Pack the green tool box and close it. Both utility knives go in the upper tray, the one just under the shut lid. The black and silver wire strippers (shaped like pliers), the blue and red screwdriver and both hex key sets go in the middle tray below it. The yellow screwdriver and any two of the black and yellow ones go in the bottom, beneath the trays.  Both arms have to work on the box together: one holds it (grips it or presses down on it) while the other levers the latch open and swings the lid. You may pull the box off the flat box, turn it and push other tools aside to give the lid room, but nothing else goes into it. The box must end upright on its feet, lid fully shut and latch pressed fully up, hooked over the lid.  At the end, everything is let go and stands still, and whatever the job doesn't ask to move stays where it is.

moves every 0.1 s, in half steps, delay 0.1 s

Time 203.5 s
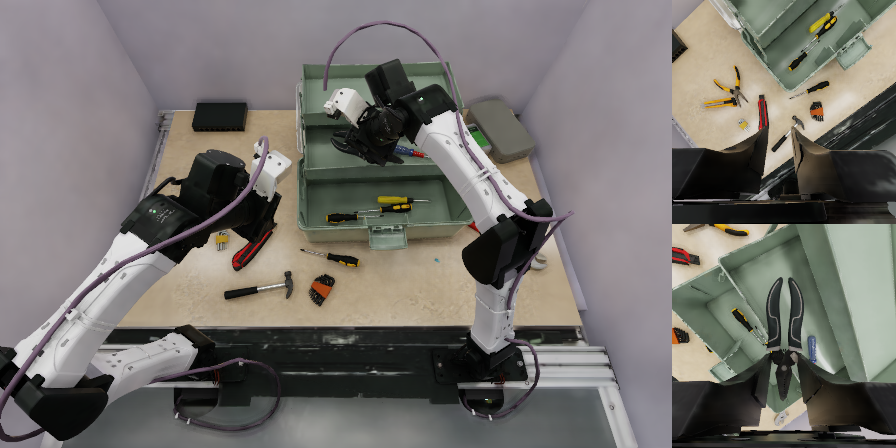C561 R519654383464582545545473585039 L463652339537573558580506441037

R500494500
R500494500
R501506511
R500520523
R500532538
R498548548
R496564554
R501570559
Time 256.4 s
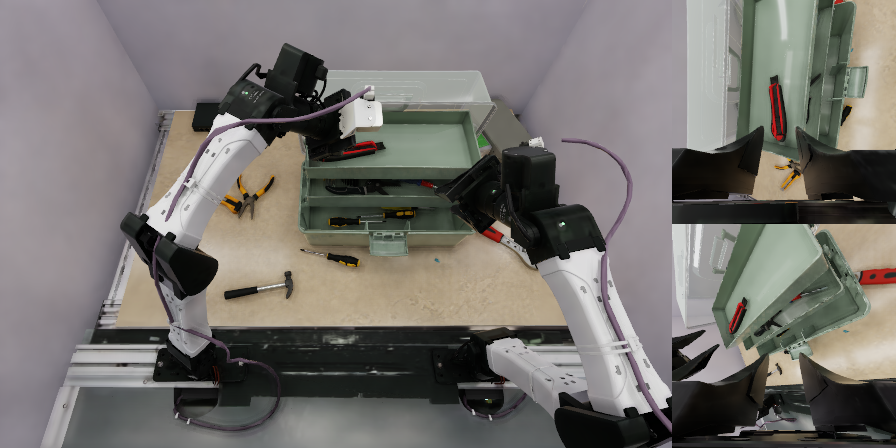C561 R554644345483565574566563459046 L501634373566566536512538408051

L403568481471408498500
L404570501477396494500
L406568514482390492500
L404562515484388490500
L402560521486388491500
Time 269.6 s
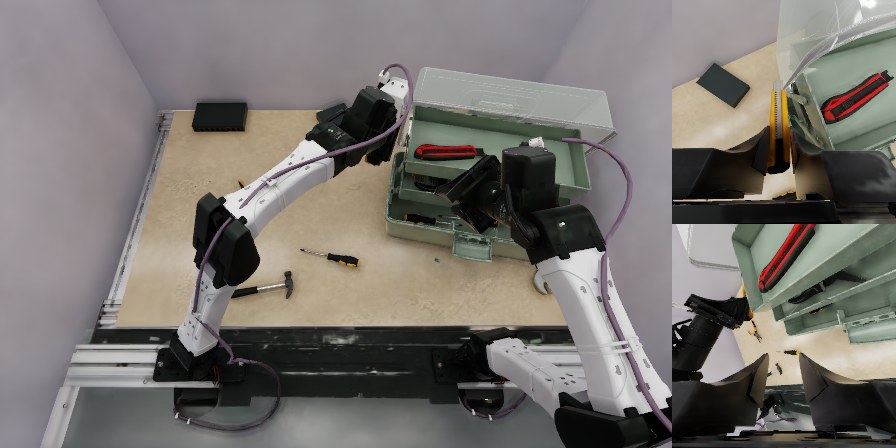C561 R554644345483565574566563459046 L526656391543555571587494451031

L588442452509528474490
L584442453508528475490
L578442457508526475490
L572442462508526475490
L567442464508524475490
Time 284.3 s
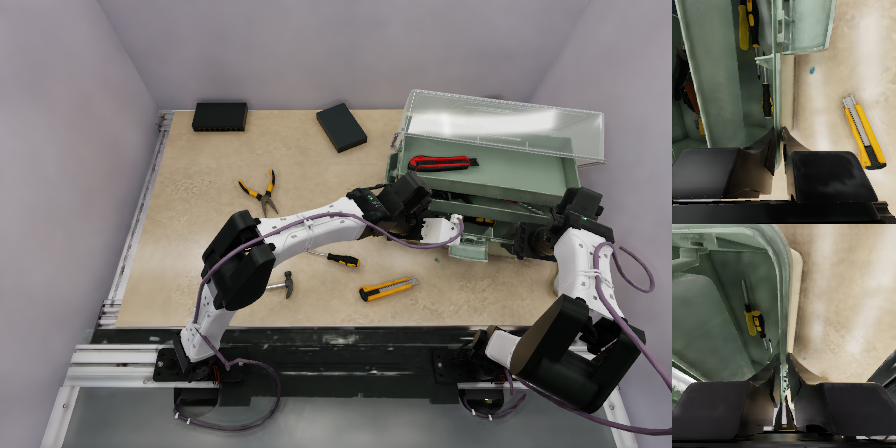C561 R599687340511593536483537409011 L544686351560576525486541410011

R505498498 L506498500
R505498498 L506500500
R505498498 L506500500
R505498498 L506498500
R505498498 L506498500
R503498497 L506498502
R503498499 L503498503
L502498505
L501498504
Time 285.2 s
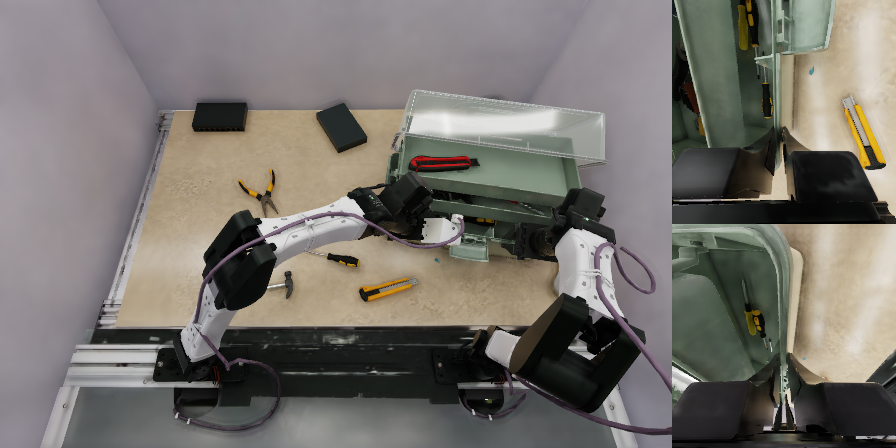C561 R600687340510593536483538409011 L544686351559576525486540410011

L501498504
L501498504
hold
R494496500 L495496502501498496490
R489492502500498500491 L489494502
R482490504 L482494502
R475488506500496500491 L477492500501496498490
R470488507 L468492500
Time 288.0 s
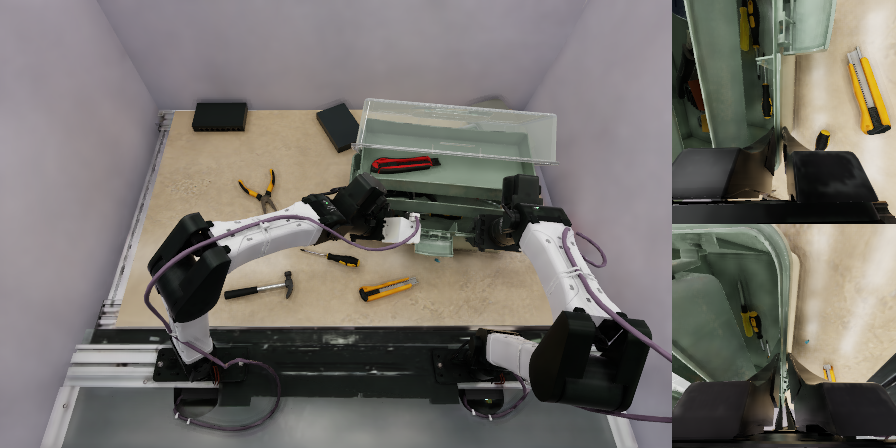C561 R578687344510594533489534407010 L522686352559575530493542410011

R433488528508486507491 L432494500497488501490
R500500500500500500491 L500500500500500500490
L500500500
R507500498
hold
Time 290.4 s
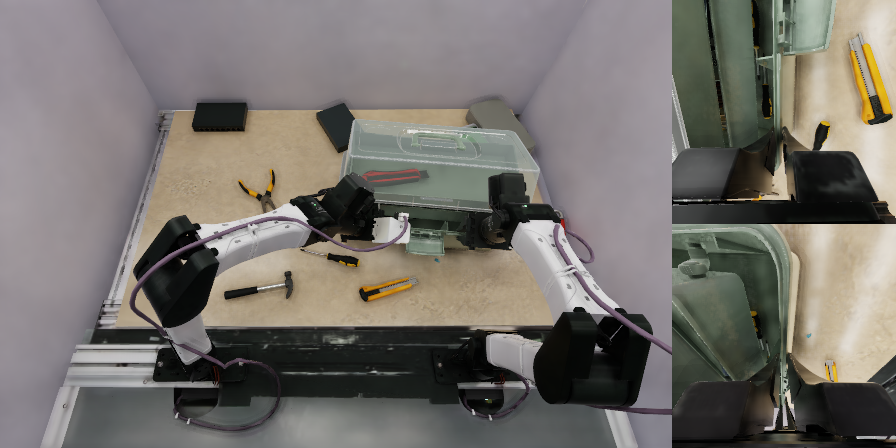C561 R573687345510594533490534406010 L517686352559574531494543410011

R456492519499492504491 L451494502498492499490
R453492520501492504491 L450494504497492501490
R451492519501492504491 L446494503497492501490
R449492518501492504491 L446494503497492501490
R447492520501492504491 L442494501498490499490
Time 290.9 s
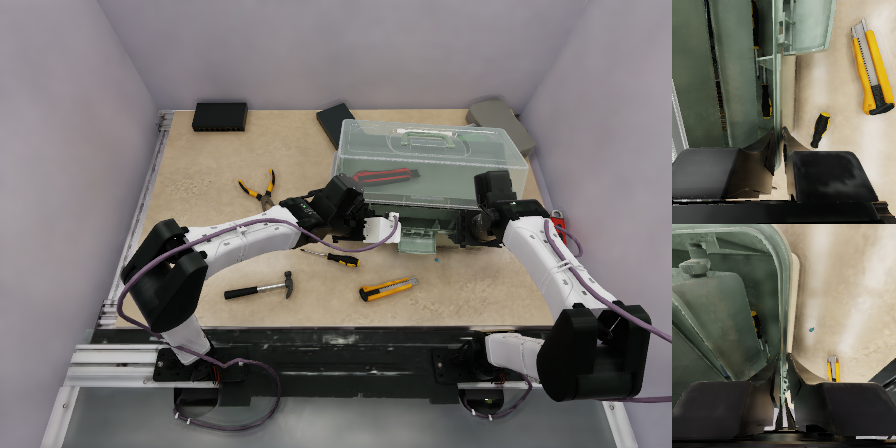C561 R568687346510594533493534406010 L512686352559574533496543410011

R446492522501490504491 L442494501498490499490
R447492520501492504491 L442494501498490499490
R447492520501492504491 L444494502499490502490
R449492520501492504491 L446494503499490502490
R449492520501492504491 L446494503499490502490
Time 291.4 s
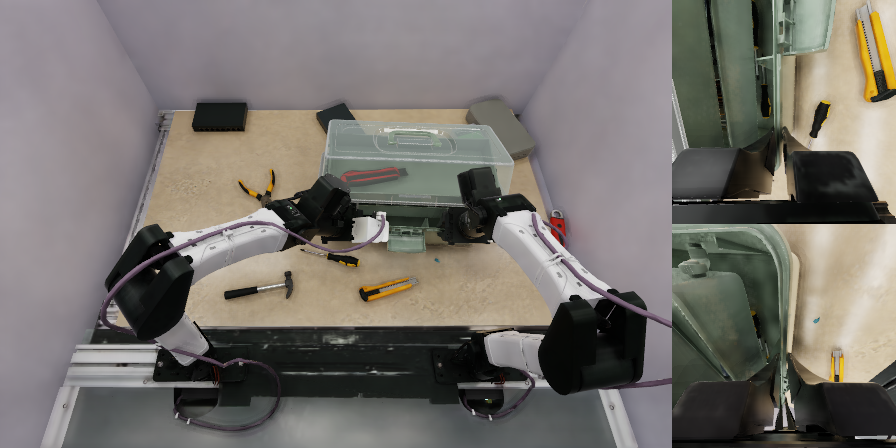C561 R562687348509594533495534406010 L506686352558574534499543410011

R449492520501492504491 L446494503499492502490
R449492518501492504491 L447494501500492500490
R450492517501492504491 L447494501500492500490
R452494515501492504491 L449494499500492500490
R461492514501494504491 L460494501497492501490
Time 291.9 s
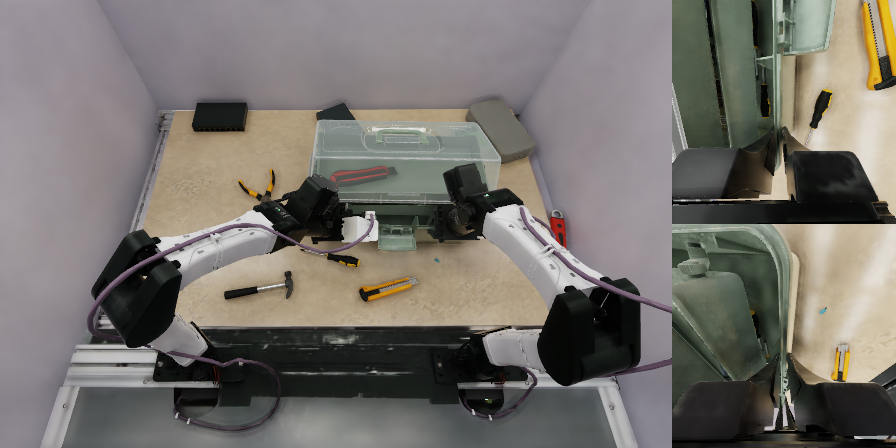C561 R557687350507594533498533406010 L500686352557574536501543410011

R463494515501494503491 L461496502497494501490
R463496515 L461496502499494502490
R463496515501494503491 L462496500500494500490
R461498514501494503491 L460500499500492500490
R461500514499494502491 L460502499500492500490
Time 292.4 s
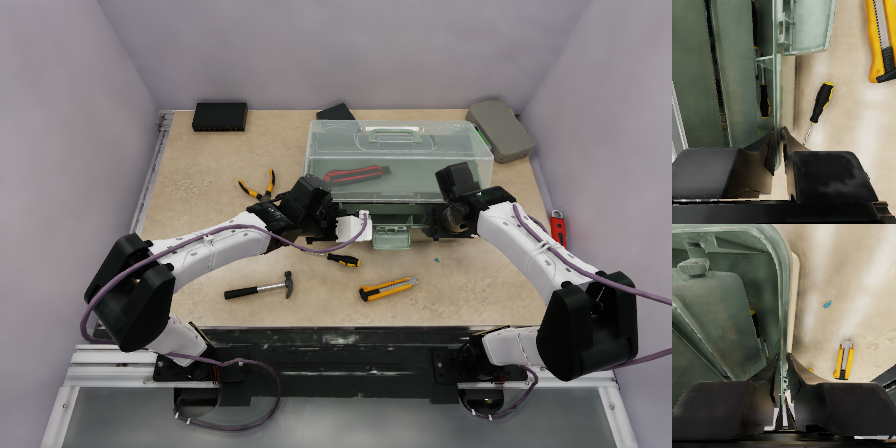C561 R553687350507594534499534406010 L497686352556574537503543410011

R466500514 L464502500497492501490
R471500511 L468502500497494501490
R476500509 L473502499497494501490
R478500507 L475502498
R478500507 L475502498
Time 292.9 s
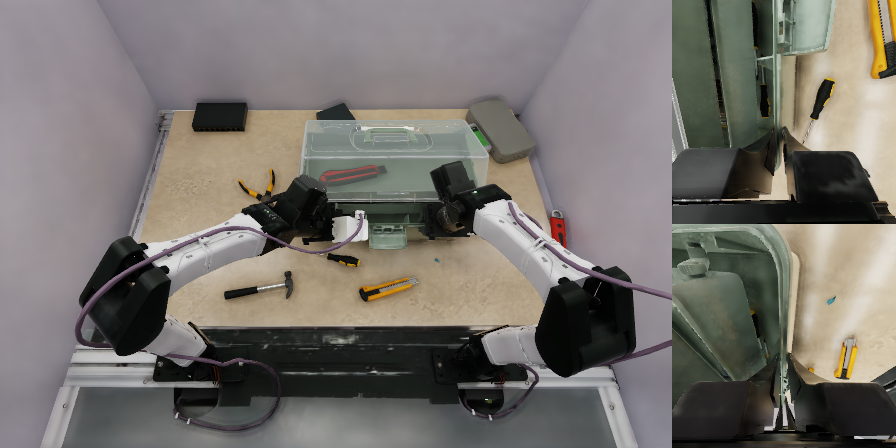C561 R552687351506594534500534406010 L495686352556574537504543410012

R478500507 L475502498
R481500506 L477502499
R488500504 L485502499
R493500502 L492502497
L497502497
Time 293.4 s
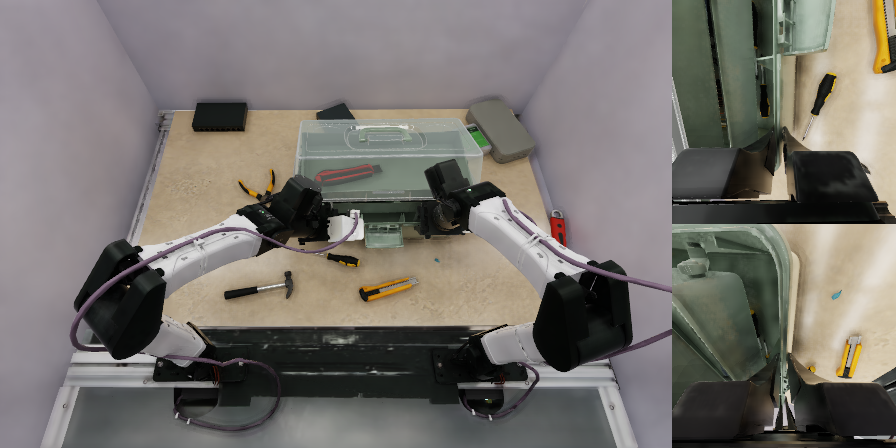C561 R549687352506594534502534406010 L493686352556574538505543410012

L497500497
L497502497
hold
R501500498499500502514 L499502497499500502514
R500500500499500502512 L499500497499500502510
R502490494500500500511 L498490493499500502509
R506478494 L510480484
R506466494 L518470479498506495500
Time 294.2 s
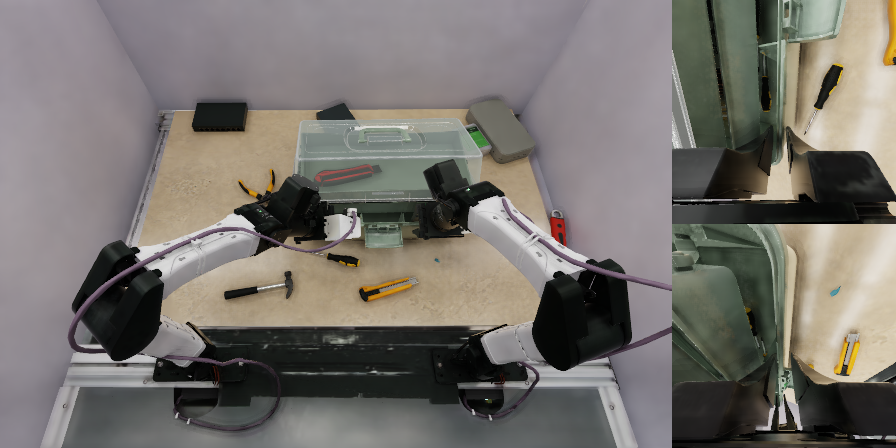C561 R548687351504595532503532405021 L489686353551576541507544410021

R507456492504504499500 L524462479498508493500
R508450488504504499500 L528456480499508491500
R509444486506504500500 L532452481499508491500
R510448482506504500500 L535454478499508489500
R512460479507504498500 L536462474499510491500
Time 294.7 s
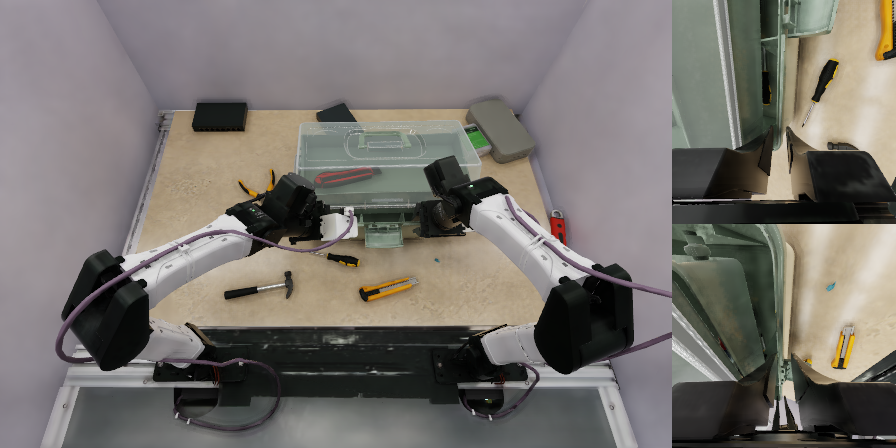C561 R547682350503595531503531405021 L487682350549577541508543410021

R515474475505504498500 L538466477501508490500
R515482474503506497500 L539468478502510488500
R518488472501508496500 L539470473502510488500
R519494470501508496500 L538474471500510487500
R521494465501510496500 L536474468502508488500
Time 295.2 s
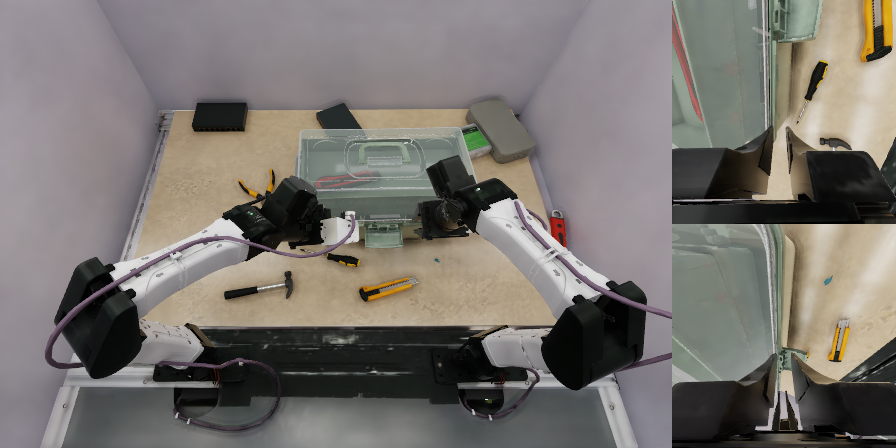C561 R546678346502594534505534406021 L487680346550577540507542410021

R521494457499510496500 L535476466501508490500
R525494445498512495500 L534478450499508491500
R527494441498512495500 L530484443496508492500
R529500453496512494500 L524494453496508494500
R530506468496514492500 L520502467495508496500
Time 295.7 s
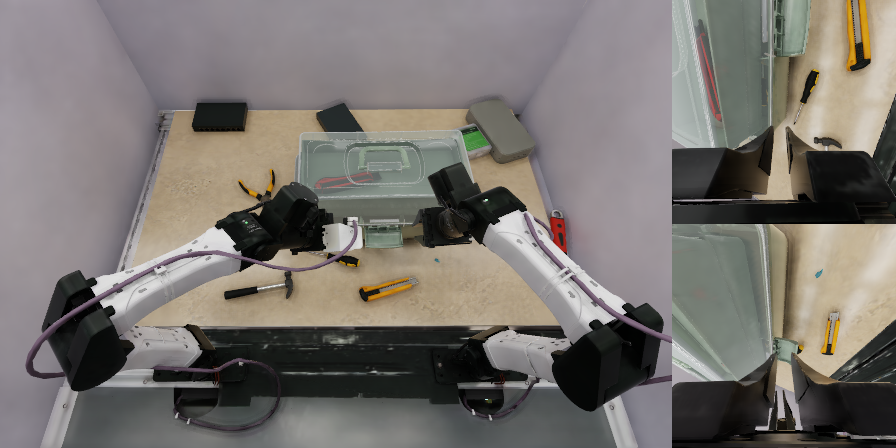C561 R546674340500594535506535407021 L489674341552574542508545411021

R527512482496514492500 L520510479492506497500
R525514488496514492500 L521512482492508497500
R525514489498512493500 L523512483493508496500
R527514490498512493500 L525510483495508496500
R524510491500510494500 L524508485495508496500
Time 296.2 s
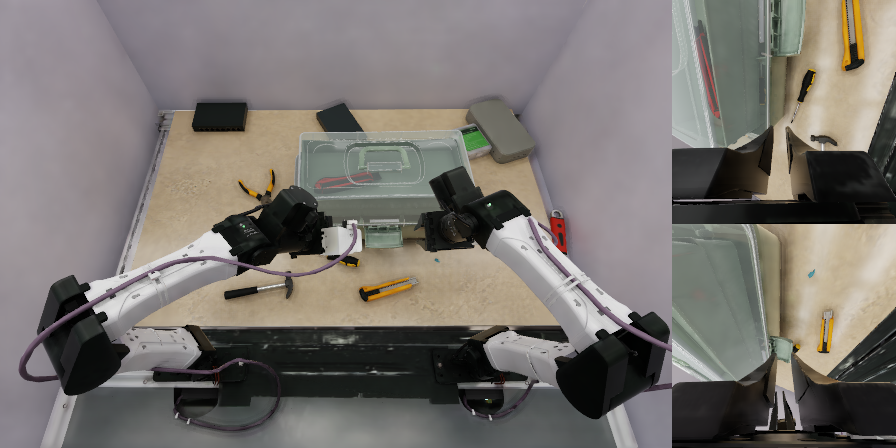C561 R547674338501594534505534406021 L489674339552574542509545411021

R518504496501508496500 L523506489495508496500
R511498499501506498500 L516504497497506497500
R506500502 L510502501
L508496503
L505494504
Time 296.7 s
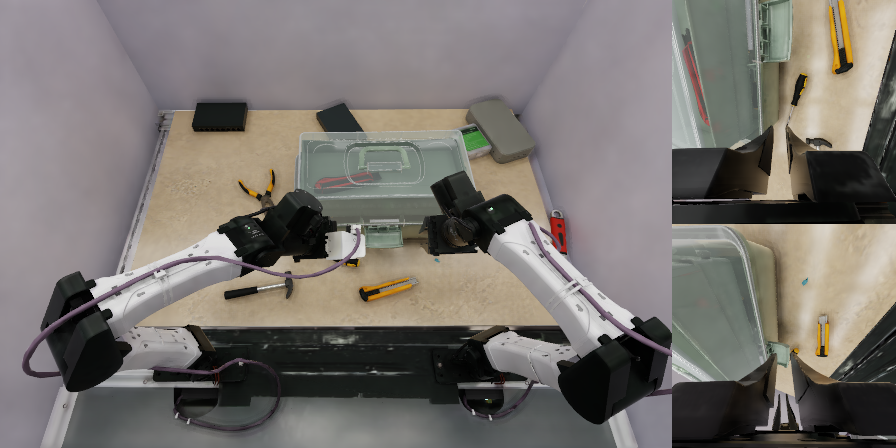C561 R549675337504594534502534406021 L491676337554575538506542409021

L502496505
L501496504
hold
hold
hold
R488488504517496500500 L507496504495480490479
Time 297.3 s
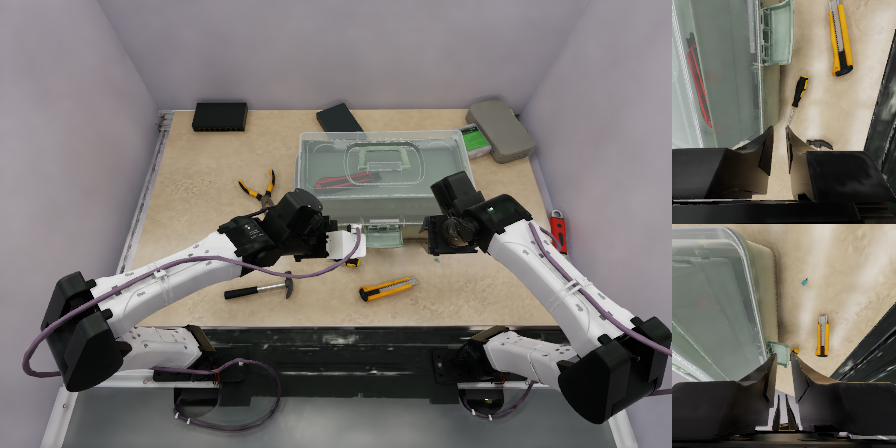C561 R549675337504594534502534406021 L492675337555575538506542410021

R480474510533494497500 L514494507488462479479
R467458516559490495500 L524492510479438468488
R454440524578486495500 L530494512474422459500
R452440534585490498500 L533492516469412454500
R455442546589494501500 L533488520469404449500
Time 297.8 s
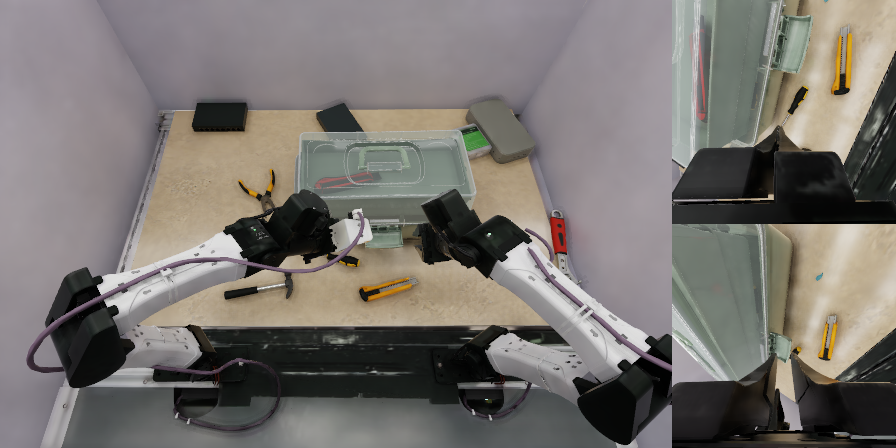C561 R544673336504584553512553416021 L495676338554572544532531411000

R460454550583502505500 L535484522470402445500
R462458548579506510500 L538478526471398443500
R464458545571508516500 L540472526473398444500
R463458540567510521500 L539470528473396442500
R464458536562508523500 L537470528475400437500
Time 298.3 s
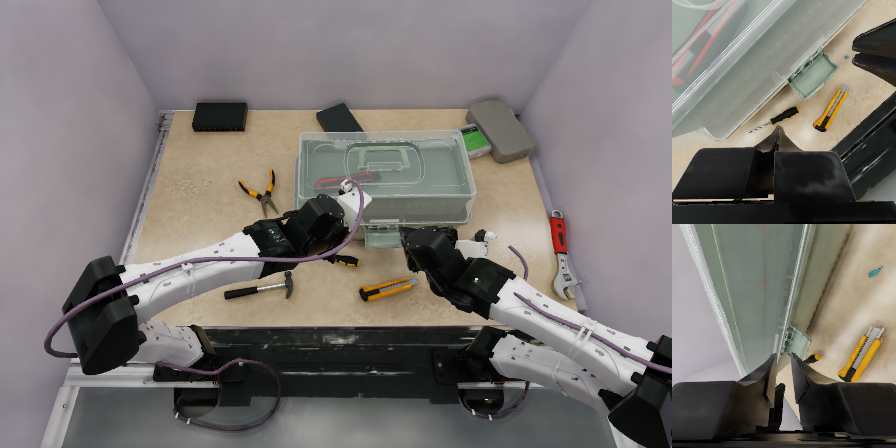C561 R537674340502555584514583445021 L502677340544569558582496443000

R466460531557508524500 L531474526477404431500
R469464528551508524500 L531476526482408424500
R471466524545506522500 L533476526488412420500
R472468520543504521500 L531484526488414418500
R473468516542504521500 L526494524488414420500
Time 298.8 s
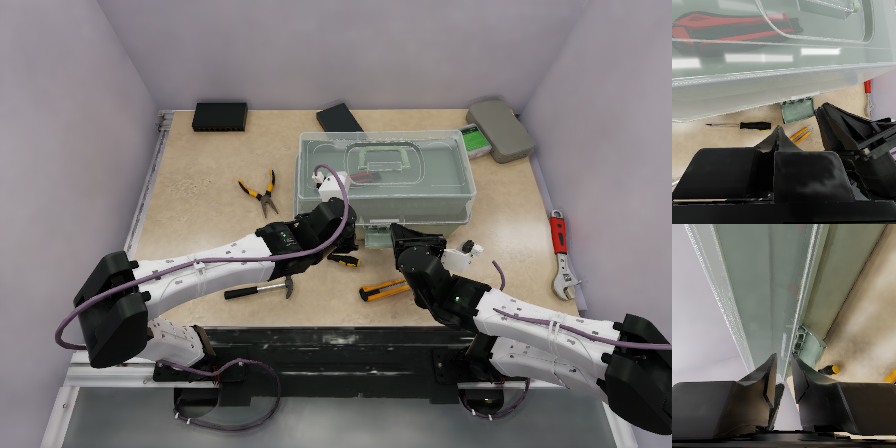C561 R533675344501536593507593464021 L508674341539561569590458486000

R476476513536502519500 L525494526488414418500
R478482509530502517500 L523490525489414416500
R485486507524502517500 L519488524489416420500
R489492502520500515500 L514488526491418423500
R491486501516500514500 L508488526493428434500
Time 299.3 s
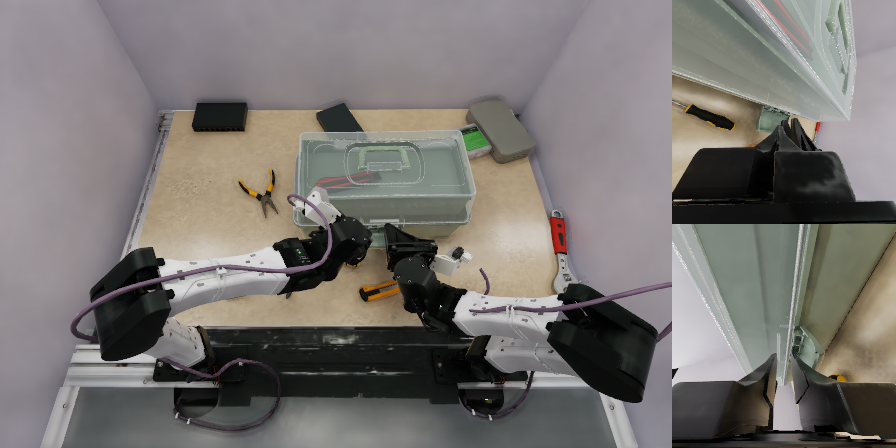C561 R530680346502524597503597476021 L515676343530552580555422530000

R492478499513498511500 L504484525496436444500
R490470499511498510500 L499476523501454460500
R491474497510498508500 L495470520505468474500
R493478496509498505500 L488474515506480487500
R493480496507498504500 L489480513506486494500
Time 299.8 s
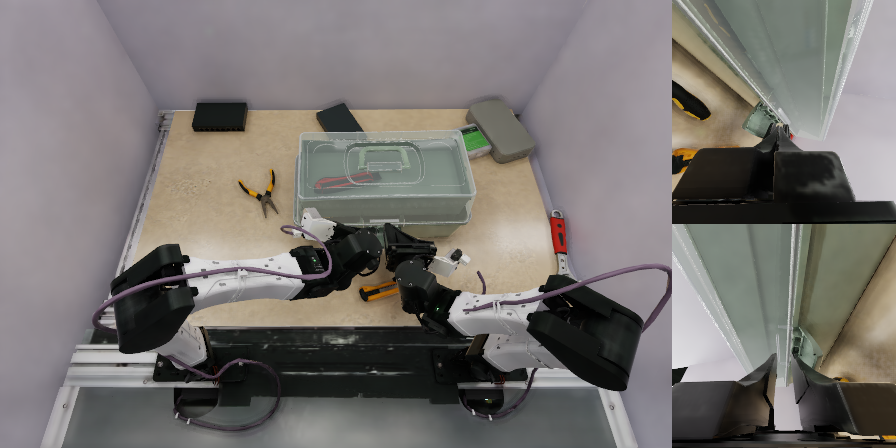C561 R530680346502520598500598480021 L517676344523549584528414543000

R495486496506498502500 L490480509507488498500
R499492497 L492482510507490498500
R501496498 L493484508506492500500
L494490504
L496496501
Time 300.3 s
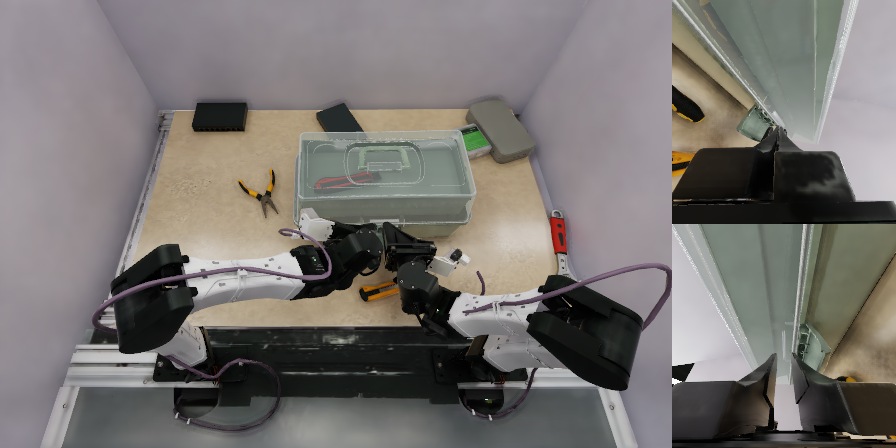C561 R529678346501517598499598483021 L516674346519546587524412542000

hold
hold
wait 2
R496504507 L504522495499502504500
R493506514 L507542492499504508500
R492506523 L507556492500504506500
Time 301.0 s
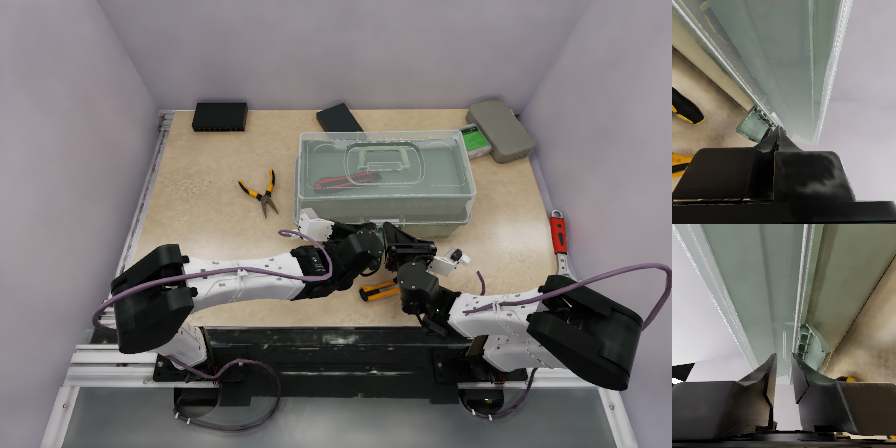C561 R529677346501517599498599483021 L516674345519546587524412541000

R493506532 L506568496499502504500
R491496526 L497574497499500502500
R490488522 L494572498498498499500
R485476520500496506500 L491568497
R486468523500496506500 L487564494
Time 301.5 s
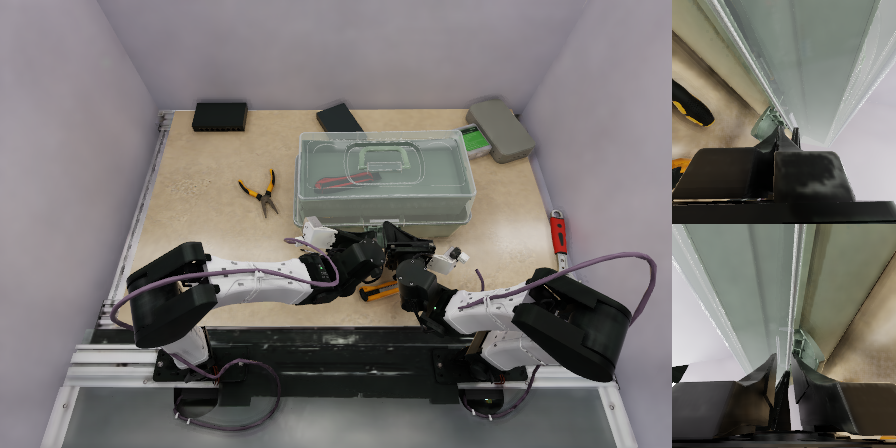C561 R530680348501518598501598481021 L518683345519547586526413542000

R487458525496498505500 L486562493
R490452524494498504500 L484560490
R490450522489498501500 L487546494
R492444523484498503500 L488542492
R492426529485500507500 L487542489497502508500
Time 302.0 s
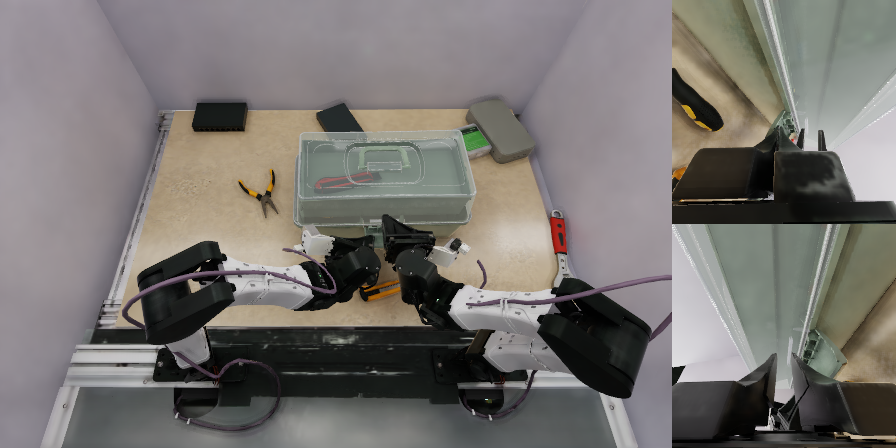C561 R529676350500523597504597477021 L517688345519544587521411541000

R493408533487502513500 L487542489497502509500
R495396539490502518500 L487542489495502509500
R496390543491504520500 L485542488495504509500
R496384547490504522500 L487542487494504511500
R495380551492506523500 L487540487494504513500
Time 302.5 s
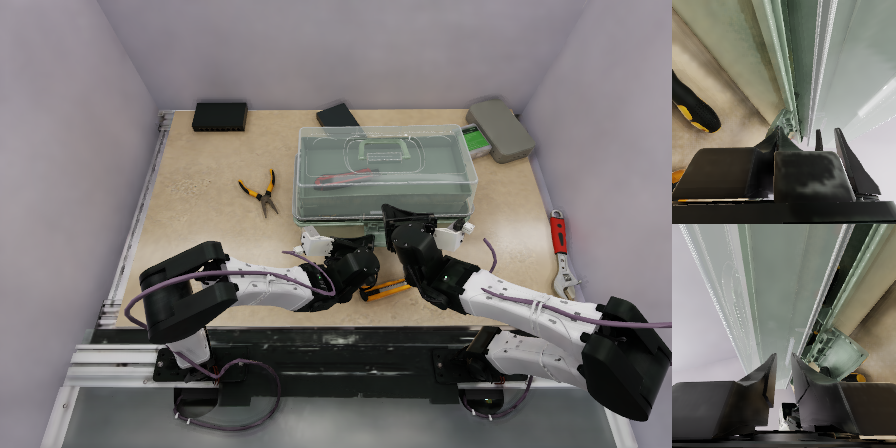C561 R528668353500537593510592463021 L517688345520542588517410539000

R498378556492506523500 L487540487492504516500
R496386560491506520500 L487540487492506516500
R497398564488506517500 L487540487492506516500
R496408566486506516500 L489540488492506516500
R497416569484506516500 L489536490492504516500
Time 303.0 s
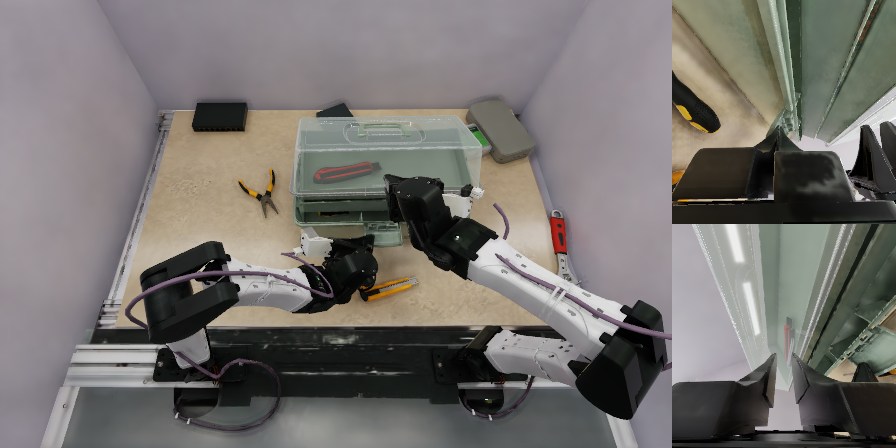C561 R528651361500546589506589454021 L517688345520541589516409539000

R497426571485504514500 L489536490492504516500
R496434573487504513500 L489536490492504516500
R496440573492502512500 L489536490492506516500
R497446575494502511500 L489536490492504516500
R497450577495502509500 L489536490492504516500
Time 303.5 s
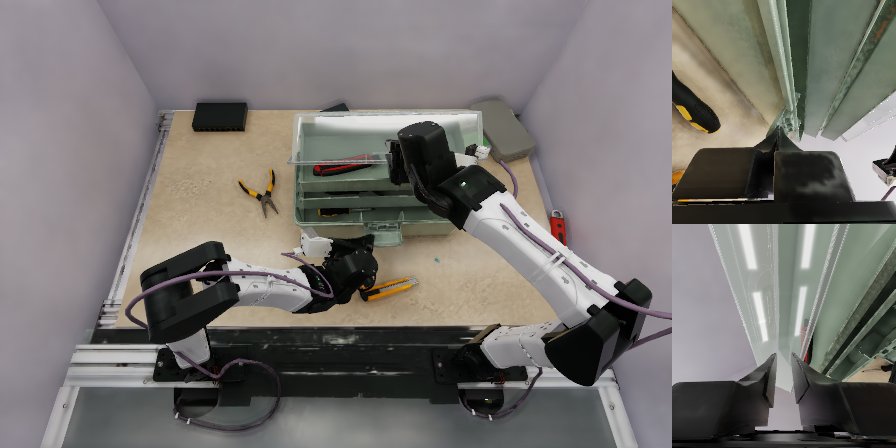C561 R528638372501553585503585447021 L517688345520541589516409538000

R497454582496502507500 L489536490492504516500
R497458583496500505500 L489536490492506516500
R496466585498500506500 L489536488492506516500
R497472583 L489536490492504516500
R496476585502498505500 L489536490492504516500
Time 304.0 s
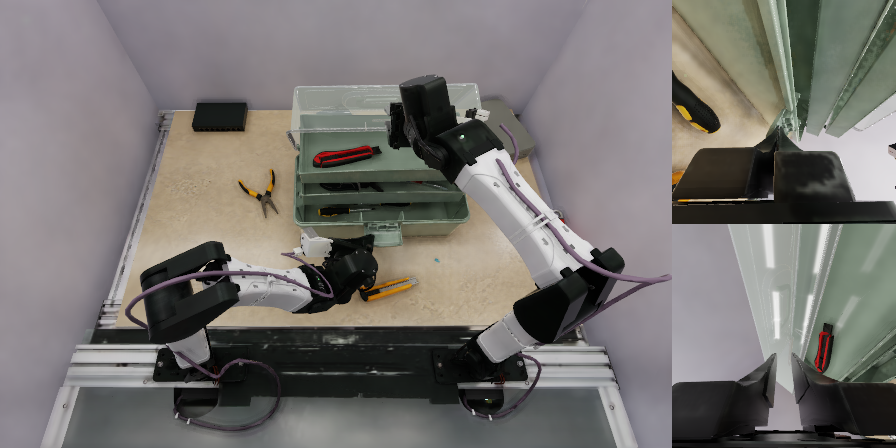C561 R527629386501555584500584445021 L517688345520541589516409538000

R498482586503498503500 L489536490492504516500
R497486588505496504500 L489536490492506516500
R497490588508496503500 L489536490492506516500
R499496582508496503500 L489536490492504516500
R499498578508498503500 L489536490492504516500
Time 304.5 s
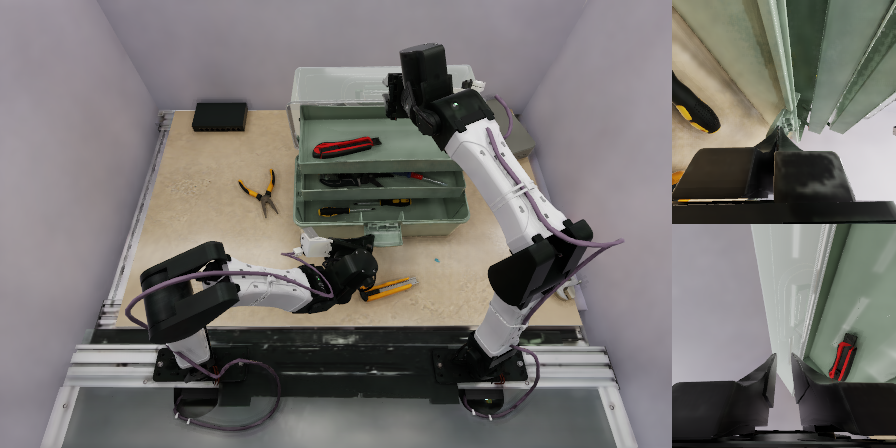C561 R527625401501551586499586449021 L517688345520541589516409538000

R499502557 L489536490492504516500
R500504538 L489536490492506516500
R501492503 L489536488492506516500
R503478480 L489536490492504516500
R503468467 L489536490492504516500
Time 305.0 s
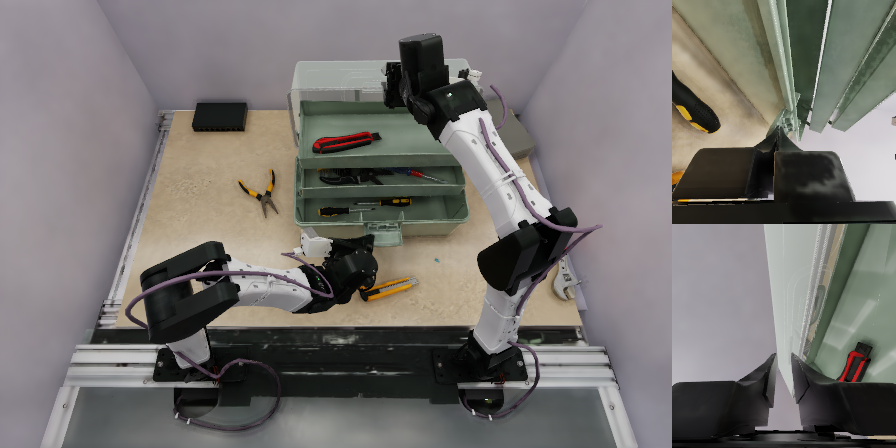C561 R526625407501549587499587451021 L517688345520541589516409538000

R509458456 L489536490492504516500
R509460461 L489536490492506516500
R507460468 L489536488492506516500
R505464479 L489536488492506516500
R505466487 L489536490492504516500
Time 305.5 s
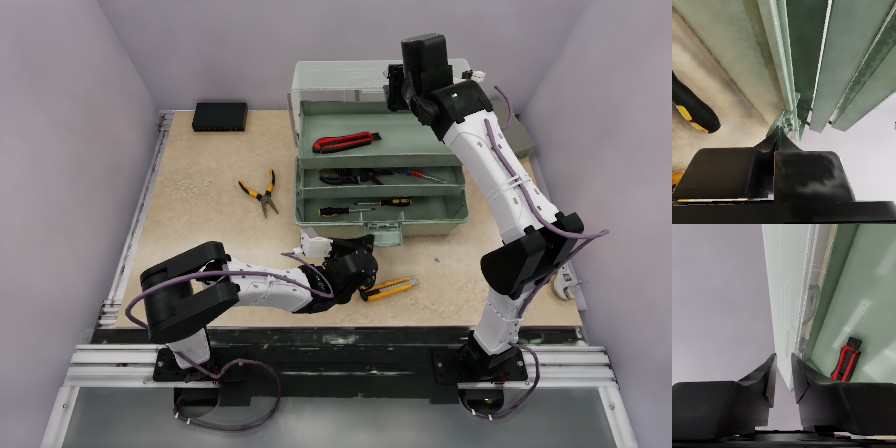C561 R527624404501551586500586449021 L517688345520541589516409538000

R505464487505500504500 L489536490492504516500
R504462489504500506500 L489536490492506516500
R503464491504500506500 L489536490492506516500
R503470492505500504500 L489536490492504516500
R502484494 L489536488492504516500
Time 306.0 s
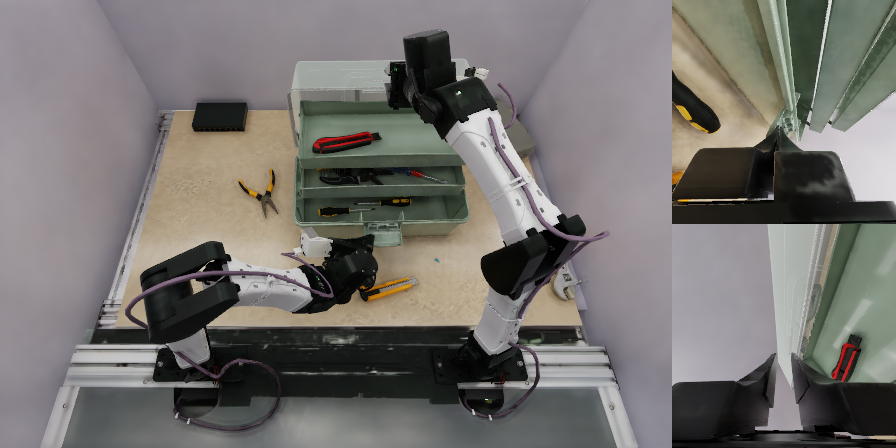C561 R527621403501550587500587450021 L517688345520541589516409538000

L489536490492504516500
R499508502 L489536490492506516500
R499512504 L489536488492506516500
R499510504 L489536490492506516500
R499510504 L489536490492504516500
R499510504 L489536490492504516500
R499510504 L489536490492504516500
R499510504 L489536490492504516500
R499510504 L489536490492506516500
R499510504 L489536490492506516500
R499510504 L489536490492504516500
R499510504 L489536490492504516500
R499510504 L489536490492504516500
R499508504 L489536490492506516500
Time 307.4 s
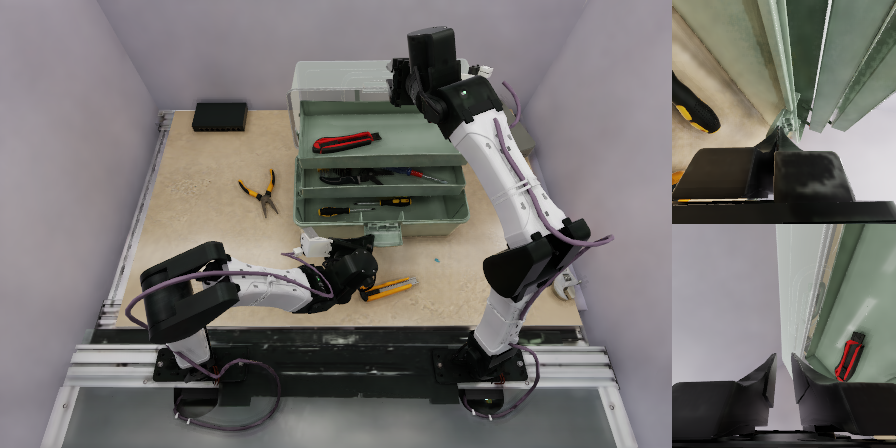C561 R528618402500549587499587451021 L517688345520541589516409538000

R499506504 L489536488492506516500
R499504502 L489536490492504516500
R499504502 L489536490492504516500
R499516485497484484529 L492508491492504516500
R499524466496468469529 L496480494492506516500
R501534441494448451521 L499450496492506516500
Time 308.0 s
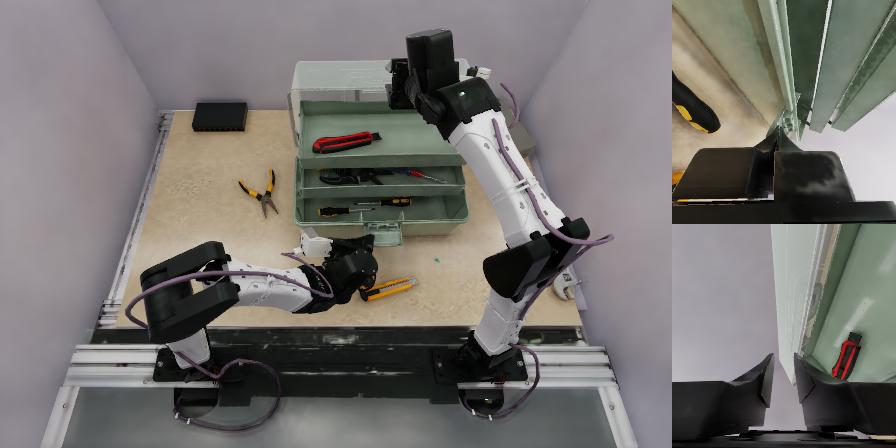C561 R527622401499551586503586449039 L517688345520542589516409539000

R505516419497434440500 L501422498493504514500
R509496408501424435500 L475402492496504507500
R512496405503420431500 L454382486
R514516403498420425500 L412374480502516513500
R515538401493418422500 L379384477499530534500
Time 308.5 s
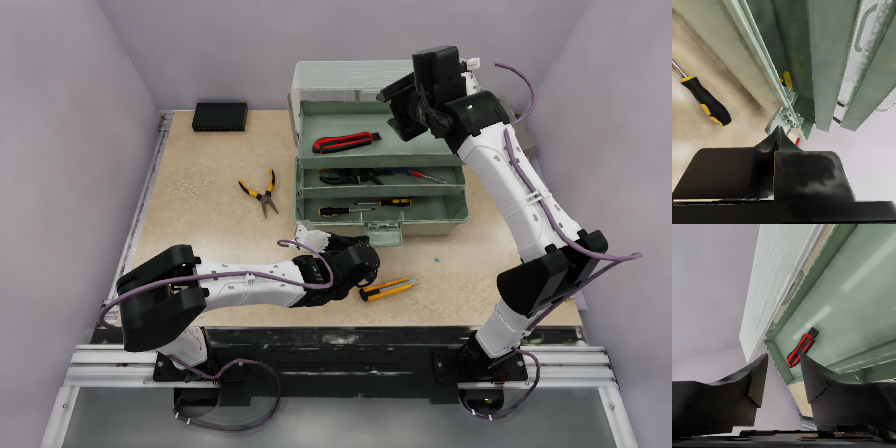C561 R526630389486559580549574455049 L512682342517550585529415544000

R515550401489418420500 L350410474495544558500
R516552400489418420500 L335430475492550571500
R516550398489418420500 L331446467491560575500
R511548394489416420500 L333452457494568574500
R511548394491414423500 L347450458495570564500
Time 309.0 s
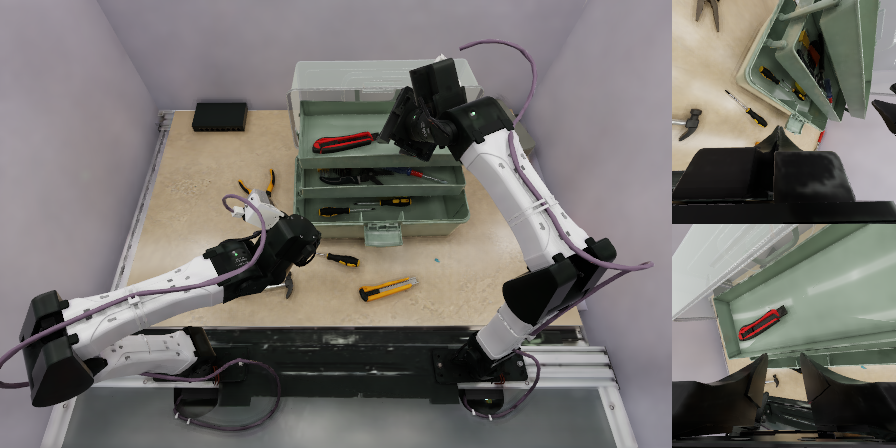C561 R528640375481572566590540483049 L482668337517561577565434538000

R517552396492414425500 L366442460498570554500
R523558396494410432500 L401440468501562540500
R525558397497406440500 L428440475505556529500
R524558398499402447500 L467446484510542514500
R517558402500398451500 L492448493513528505500
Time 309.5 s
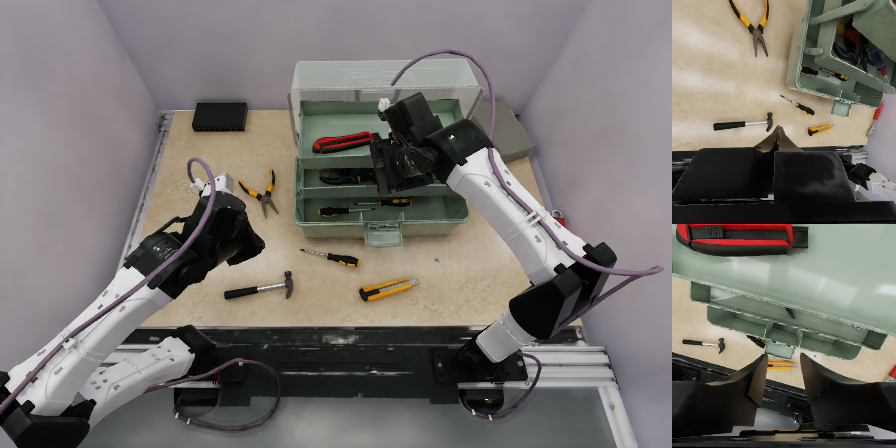C561 R529655356481585549595502532049 L457665331517575564591463519000

R510560410500396456500 L507446504516518495500
R505564417500396458500 L510442514520510490500
R502568420501396460500 L512438519521504488500
R501568424500396462500 L512436521524502487500
R501566424500396464500 L510440520522500486500
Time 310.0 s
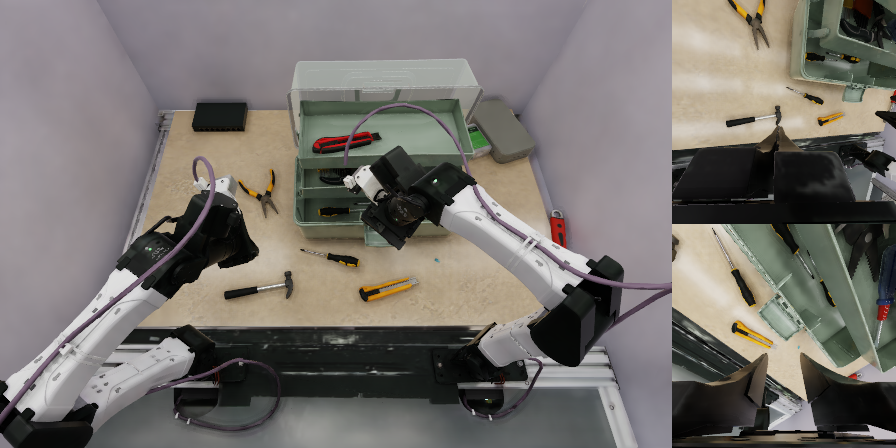C561 R532672336483594530551483584049 L456664329521576562594466510000

R500566426500398464500 L507458517517498489500
R501564430499402466500 L506478513511498493500
R502562433499406466500 L505494510
R502550446501420473500 L502498507
R504538459501432477500 L501502504
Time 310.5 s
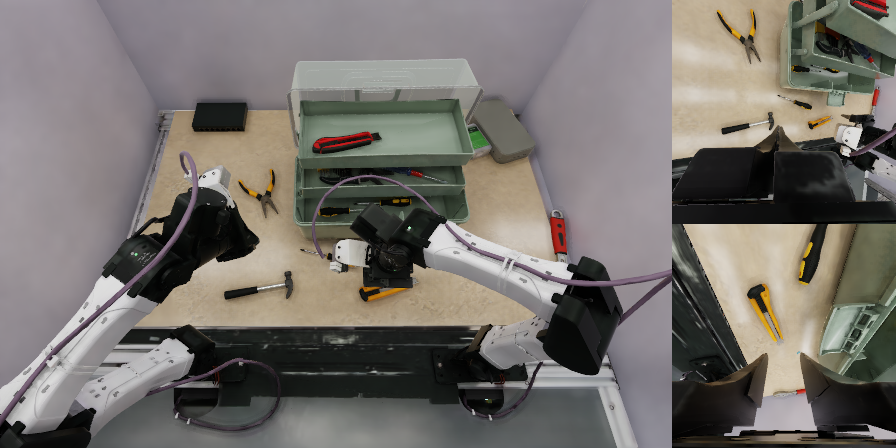C561 R532687322490598516497483599049 L457658331525570567592461506000

R503516480505456487500 L499504502
R504500495504474493500 L498504499
R503492503506486496500 L498504499
R506490502505492498500 L498504499
R508490501503494497500 L498504499
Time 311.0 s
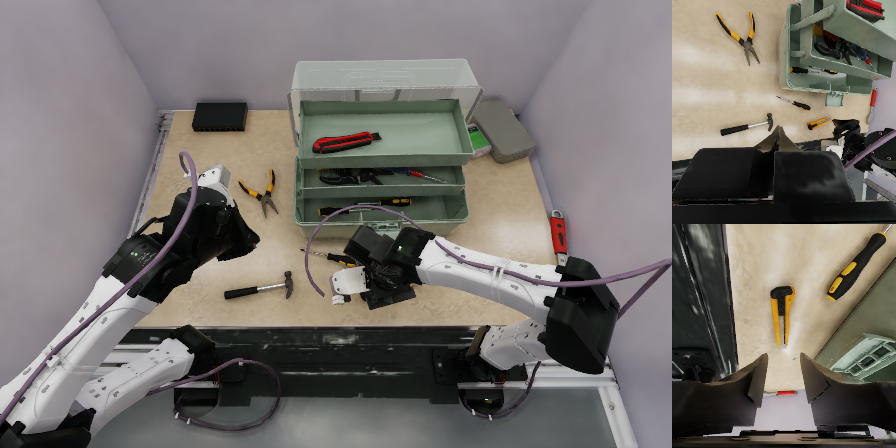C561 R531691319493599514475484595049 L457657331525569568592461506000

R507492498503496497500 L498504499
R507492498 L498504499
R508494496 L498504499
R508496496 L498504499
R508500496 L498504499
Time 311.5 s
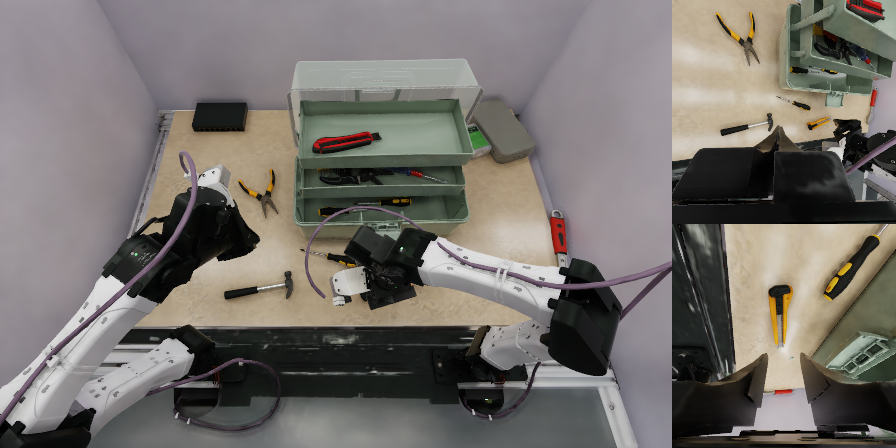C561 R531690319492598516472482594049 L457657331525569568592461506000

R505500498 L498504499
L498504499
L498504499
L499504497
L499504497
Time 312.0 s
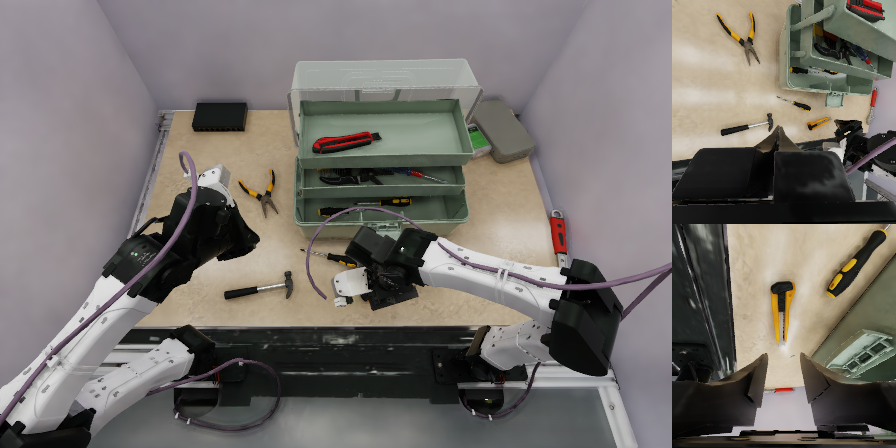C561 R532690319494599516472483595049 L457657331525569568592461506000

L499504497
L499504497
L499506497
L499504497
L501504498
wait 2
R499524504
R500548506
R501570509
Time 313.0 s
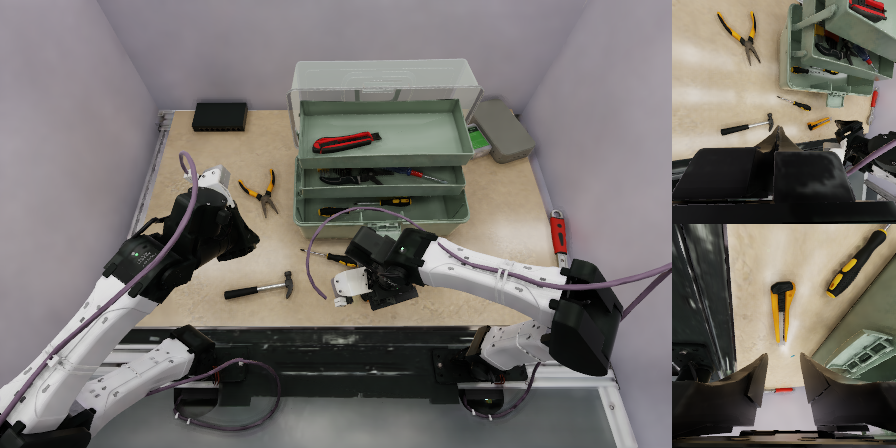C561 R532691319493599516472483595049 L457658331524569568592461507000

R502580511
R495568515
R490552516
R490540516502502505500
R494538513
